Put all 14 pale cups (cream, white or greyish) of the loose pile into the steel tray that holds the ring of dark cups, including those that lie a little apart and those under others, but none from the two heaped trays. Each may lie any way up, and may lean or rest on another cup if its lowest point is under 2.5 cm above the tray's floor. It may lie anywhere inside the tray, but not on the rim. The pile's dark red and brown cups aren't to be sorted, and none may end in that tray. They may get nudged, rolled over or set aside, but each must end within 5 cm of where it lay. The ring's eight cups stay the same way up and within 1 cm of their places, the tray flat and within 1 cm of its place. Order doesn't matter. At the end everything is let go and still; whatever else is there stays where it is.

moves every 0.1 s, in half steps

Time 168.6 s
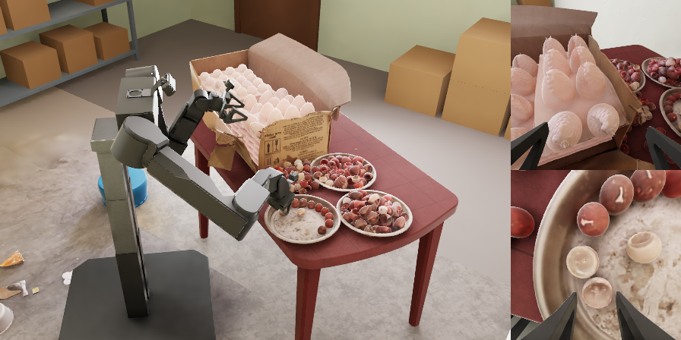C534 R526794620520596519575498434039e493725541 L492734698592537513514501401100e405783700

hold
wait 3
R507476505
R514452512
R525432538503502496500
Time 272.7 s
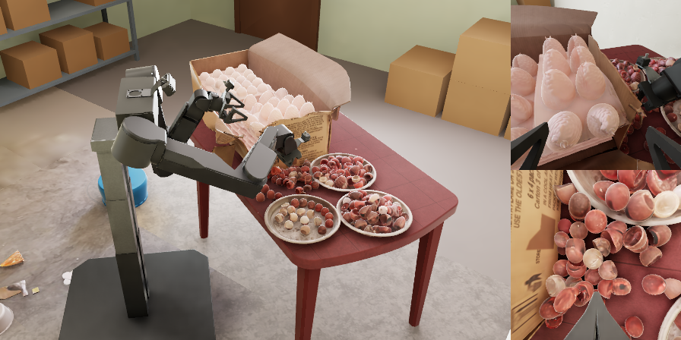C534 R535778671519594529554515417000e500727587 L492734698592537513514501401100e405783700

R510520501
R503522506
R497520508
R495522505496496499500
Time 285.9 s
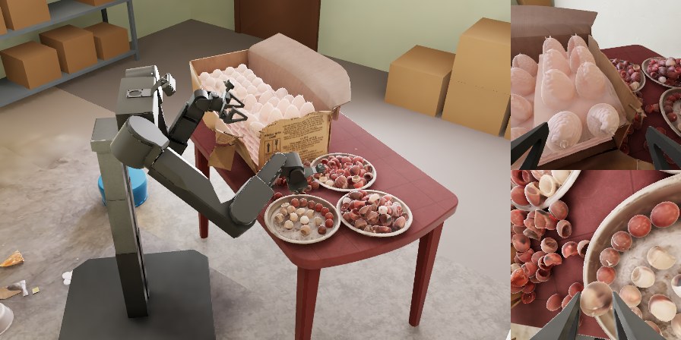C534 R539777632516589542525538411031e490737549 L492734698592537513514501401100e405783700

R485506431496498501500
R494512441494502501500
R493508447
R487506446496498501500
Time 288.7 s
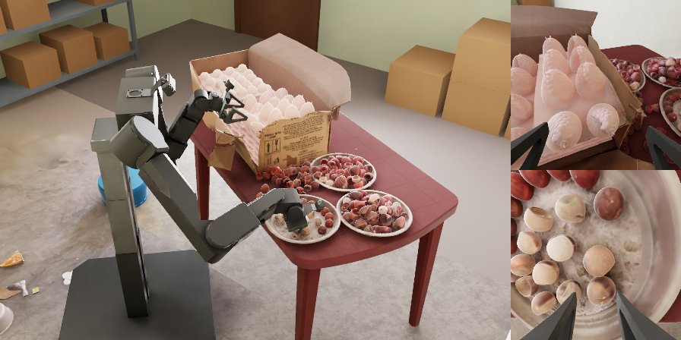C534 R537790594516593534525530408040e476736523 L492734698592537513514501401100e405783700

R495510505
R499504506
R499502504
R498502502
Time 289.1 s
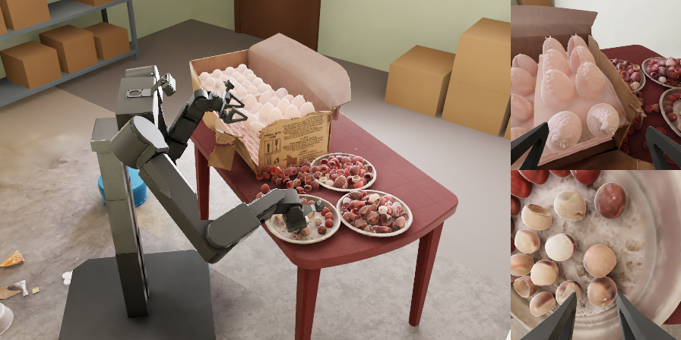C534 R536791594516593534525529408040e476736523 L492734698592537513514501401100e405783700

hold
hold
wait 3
R506474503
R512448504
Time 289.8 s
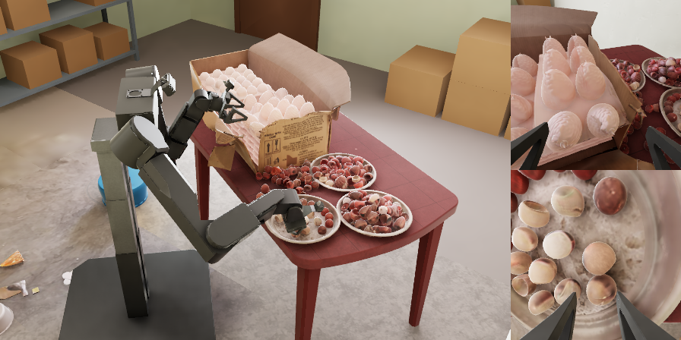C534 R536791594514593533524529407040e476736524 L492734698592537513514501401100e405783700

R514432530
R512426556503494492500
R501450581505488495495
R494470588505488497495
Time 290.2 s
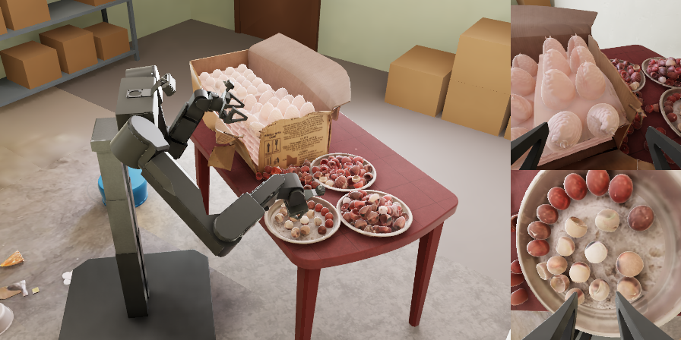C534 R537781604515593535527530409037e481734528 L492734698592537513514501401100e405783700

R495480582503490496492
R499484550503492496492
R499484550503492496492
R500486555503494496492
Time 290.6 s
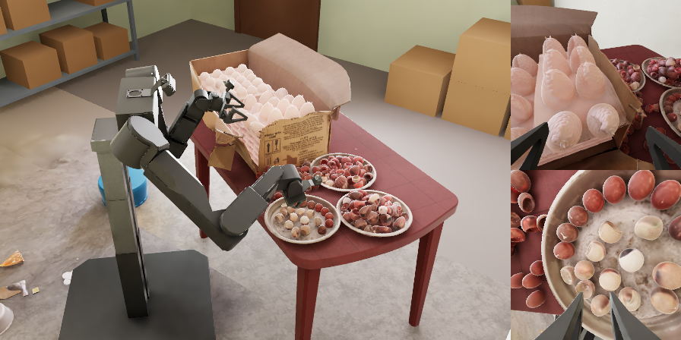C534 R535780616514592536532531410025e485735536 L492734698592537513514501401100e405783700

R497484578505492497492
R498486554502494498492
R504488545500496498492
R507488549501496496493
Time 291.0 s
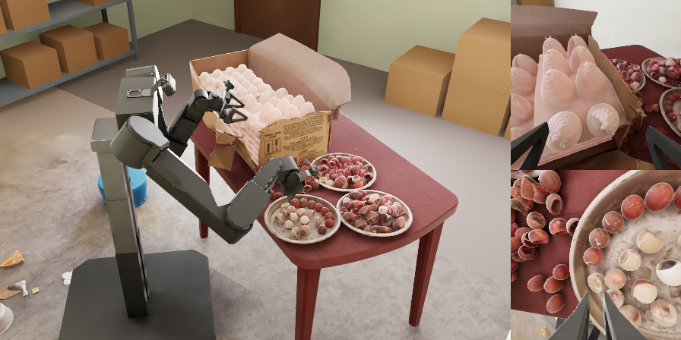C534 R534779627513591538537532413012e489736544 L492734698592537513514501401100e405783700

R502486575503492496495
R498488554502494498495
R502490547502496498495
R505492549500496498500
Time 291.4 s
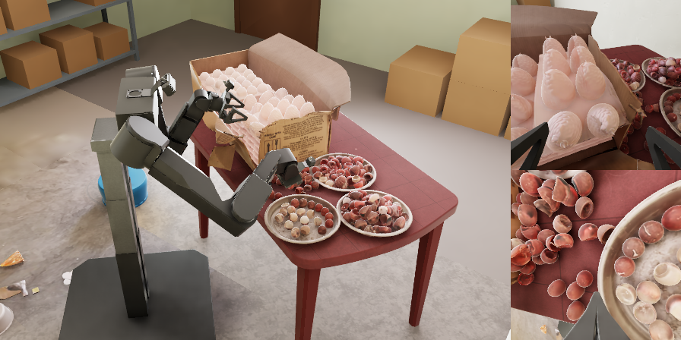C534 R532778639511591540541533415000e492737553 L492734698592537513514501401100e405783700

R504490569501494496500
R500486555503494496500
R503486547502496498500
R507490549500496498500
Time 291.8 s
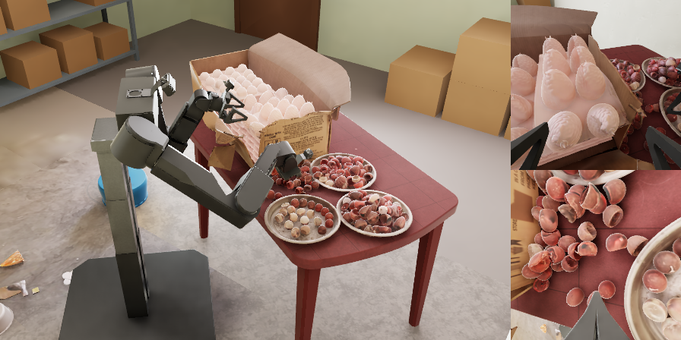C534 R532778650510590542545533417000e494737562 L492734698592537513514501401100e405783700

R506486570503494496500
R500484557503494496500
R503488547500496498500
R509490550501496496500
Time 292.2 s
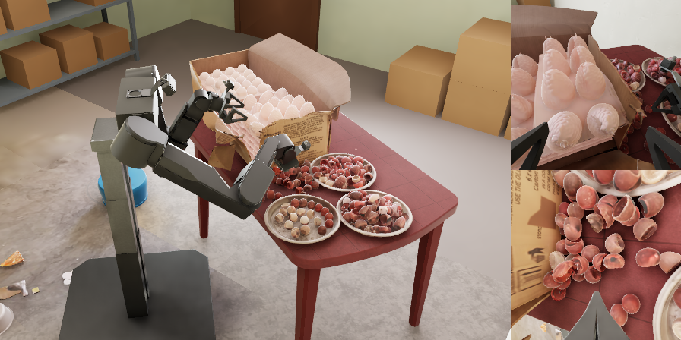C534 R531776662509590543549534420000e496736572 L492734698592537513514501401100e405783700

R509486568503494496500
R500484555502494498500
R505492547500496498500
R510500544500496498500
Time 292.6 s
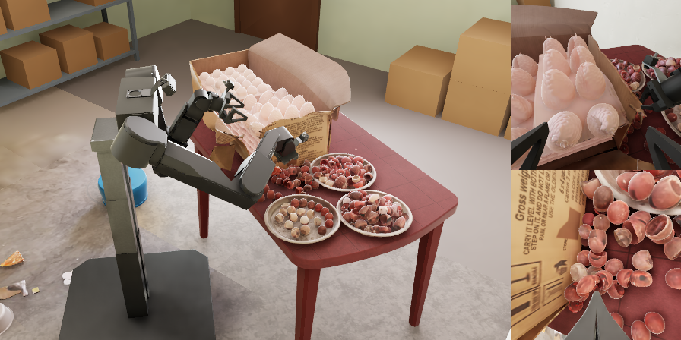C534 R530775673508589545553535423000e497735581 L492734698592537513514501401100e405783700

R509502548
R502498547502496498500
R506496527
R511508508
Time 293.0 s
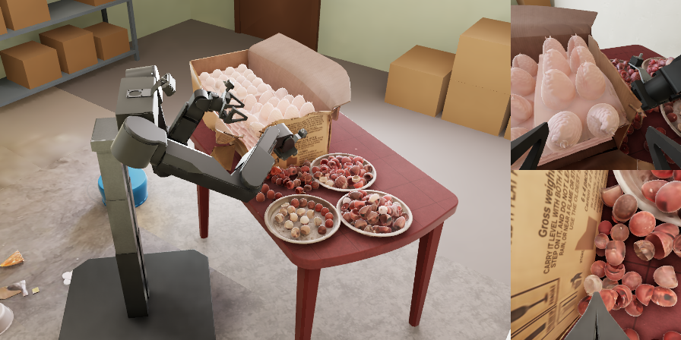C534 R529776681507588546555535424000e497734589 L492734698592537513514501401100e405783700

R512514502
R505516505
R503514506
R499516506
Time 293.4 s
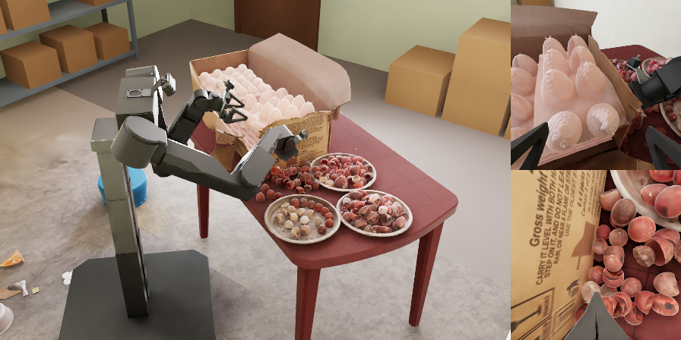C534 R531779683508588547555535424000e496734590 L492734698592537513514501401100e405783700

R499518504498498502500
R499518504
R504514503
R502508500
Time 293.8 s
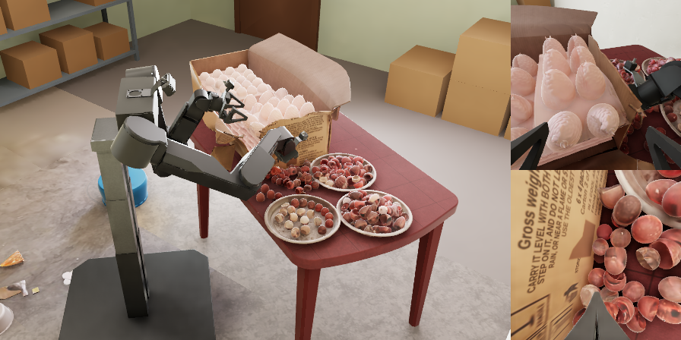C534 R530781684507589546556534425000e496735591 L492734698592537513514501401100e405783700

R502506498
hold
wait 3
R496524501
R494546503
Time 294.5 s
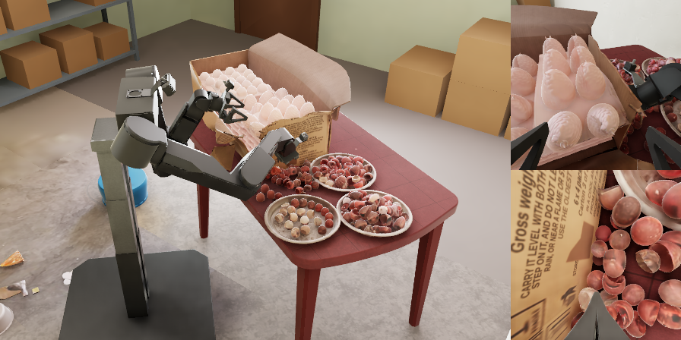C534 R531783684508588547556535425000e495735592 L492734698592537513514501401100e405783700

R492552501
R496542497
R504516488
R503504480
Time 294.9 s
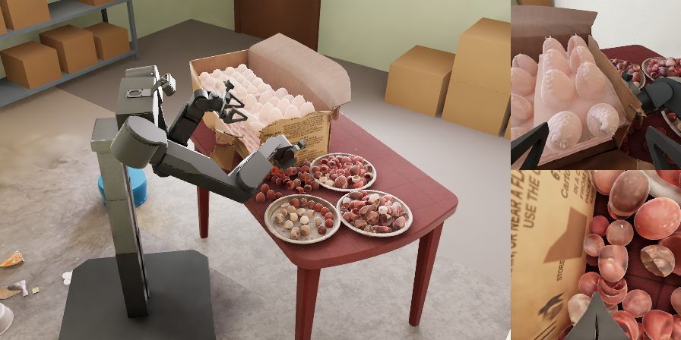C534 R529790684507588546556535425000e494738592 L492734698592537513514501401100e405783700

R502500474
R502500468
R510506459
R508510459
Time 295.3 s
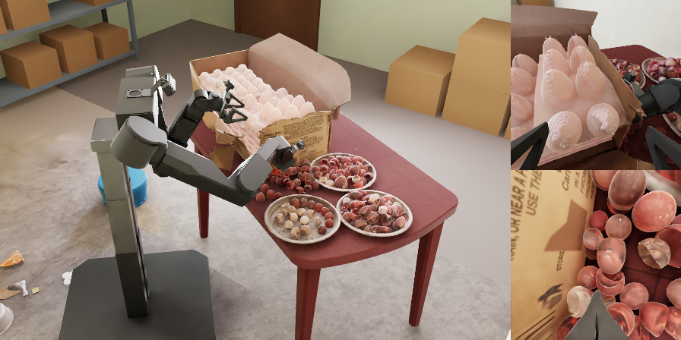C534 R528790682507588547557535426000e494739589 L492734698592537513514501401100e405783700

R503512462
R501514464
R506508473
R508506473
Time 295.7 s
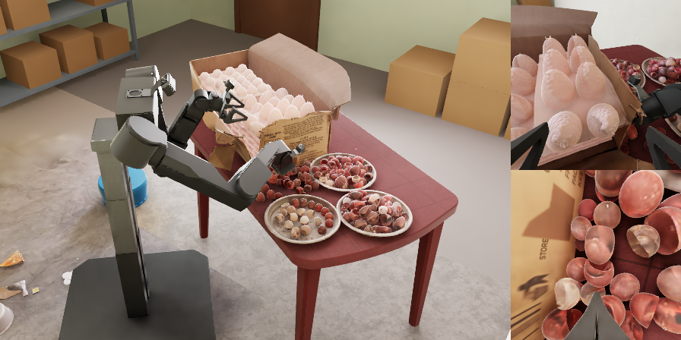C534 R527792678507588547557535425000e493741586 L492734698592537513514501401100e405783700

R508506473
R506508469
R508510469
R506508473
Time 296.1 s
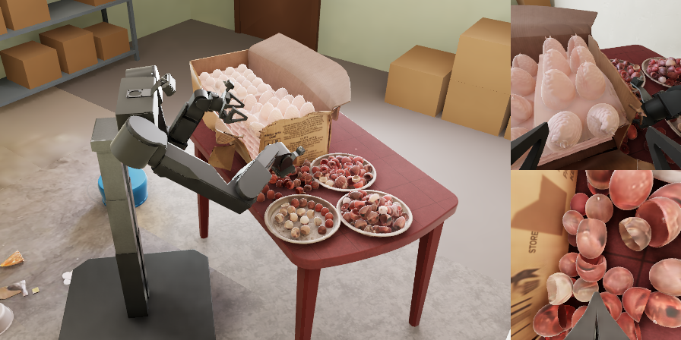C534 R527793676507588547556535425000e493742584 L492734698592537513514501401100e405783700

R506508473
R508506475
R509504479
R509504481
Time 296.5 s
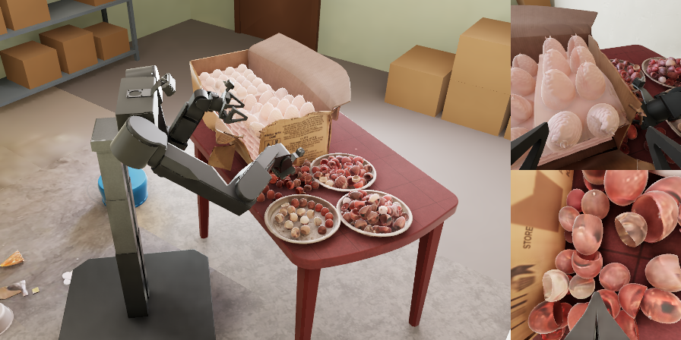C534 R527793675507588547556535425000e493742582 L492734698592537513514501401100e405783700

R508504483
R508504483
R508502483
R506502485
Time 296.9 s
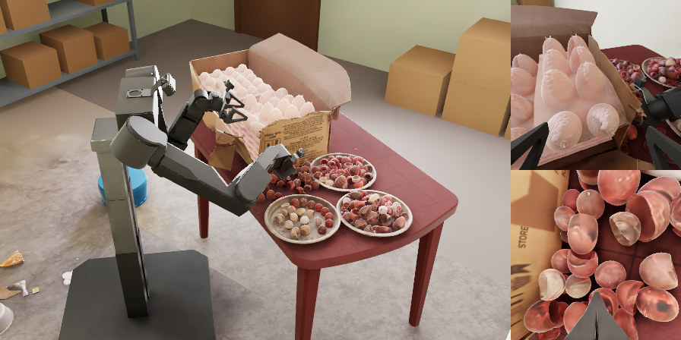C534 R528793673507588546556535425000e493742582 L492734698592537513514501401100e405783700

R503502492
R503502496
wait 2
R503478505
R507456511
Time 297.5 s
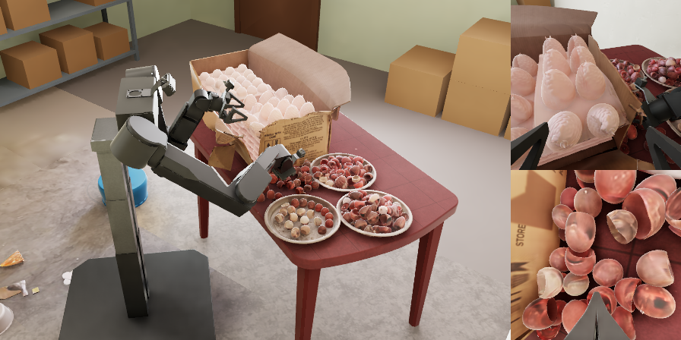C534 R527793672507589545555534424000e493741581 L492734698592537513514501401100e405783700

R503436519500502502500
R500418528499502506500
R484422544496500516528
R475428561495502523528
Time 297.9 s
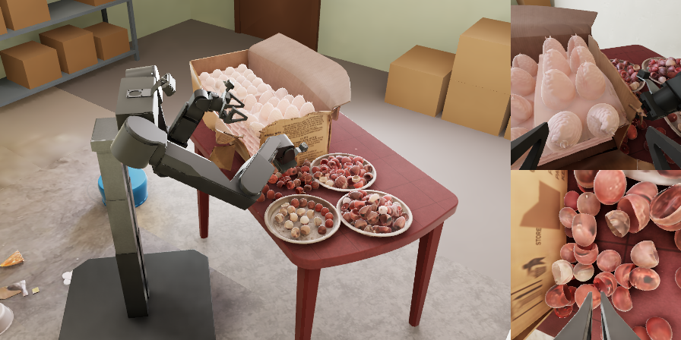C534 R527784673499592538550534420016e496736584 L492734698592537513514501401100e405783700

R479456562500500516519
R494484540
R499504518
R498510514
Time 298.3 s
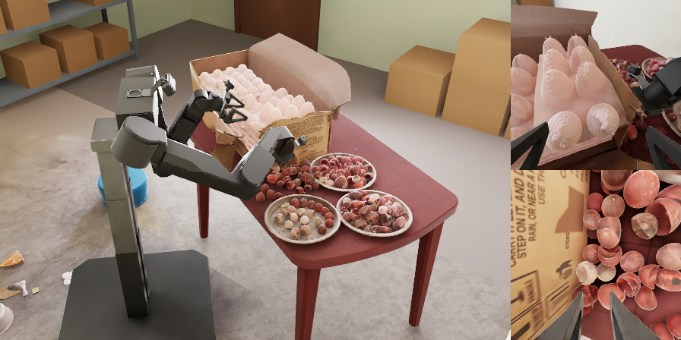C534 R525782678496592538548535420027e497733590 L492734698592537513514501401100e405783700

R496508516e502490514
R493506519e504486517
R496506516498498500500
R502496514
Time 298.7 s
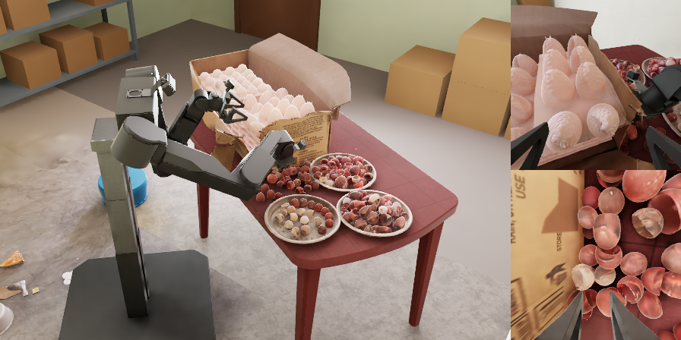C534 R524785678494592538546536419027e496733591 L492734698592537513514501401100e405783700

R499490518
R495486522
R493484521
R493484521
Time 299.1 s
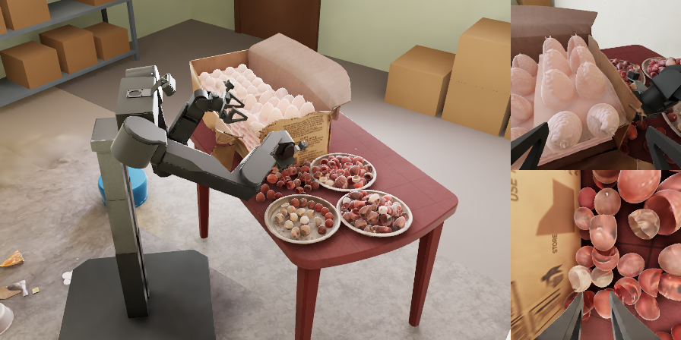C534 R525786678494592538546536419027e496733591 L492734698592537513514501401100e405783700

R493484521
R496486518
R499494508
hold
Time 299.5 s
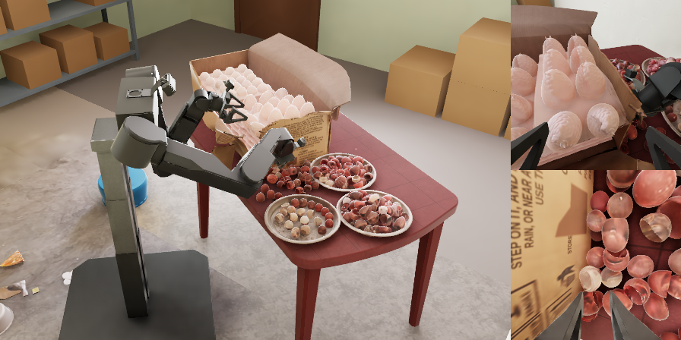C534 R524784681494592539547537420027e497732592 L492734698592537513514501401100e405783700

hold
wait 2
R495512505502500502500
R491522509506498503500
R487528508505498505500
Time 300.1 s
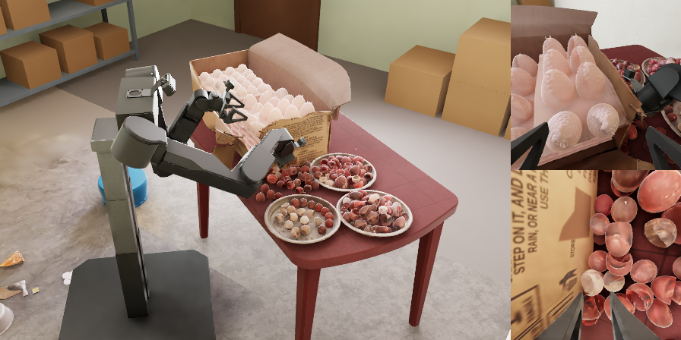C534 R525784682495591540548538421027e496733593 L492734698592537513514501401100e405783700

R485530504505500507500
R489526505503502505500
R493520505
R493516507
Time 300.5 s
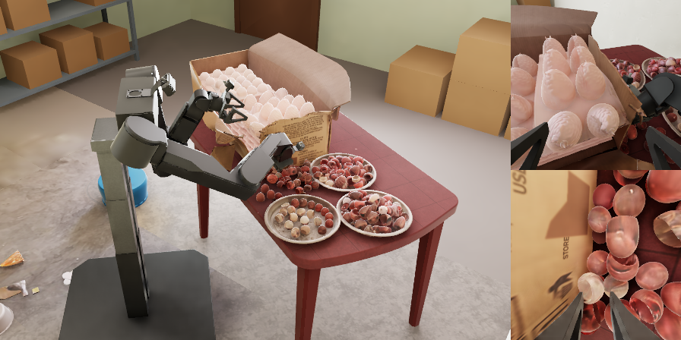C534 R523789683493591542548540422027e495735593 L492734698592537513514501401100e405783700

R493518507
R493520505
R494516501
R496510499
